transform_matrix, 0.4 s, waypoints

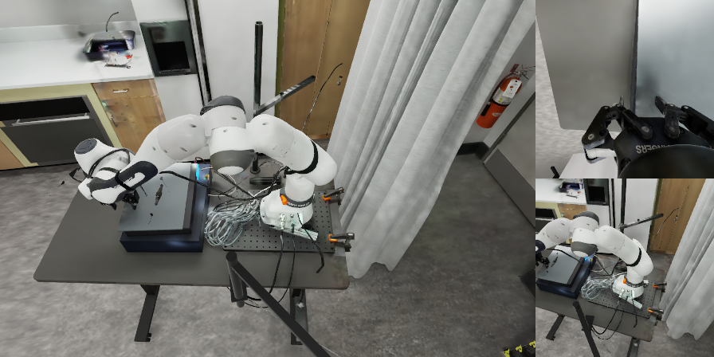R -681 -69 148, -2 3 -100, 100 7 -2, 72. Camera -116 -743 1155, -1 64 -77, 100 2 0
matrix: -0.065 0.998 -0.020 -0.681 0.997 0.066 0.031 -0.069 0.032 -0.018 -0.999 0.148; gripper: 0.072

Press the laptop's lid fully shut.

matrix: -0.063 0.998 0.001 -0.669 0.998 0.063 -0.001 -0.070 -0.001 0.001 -1.000 0.165; gripper: 0.064
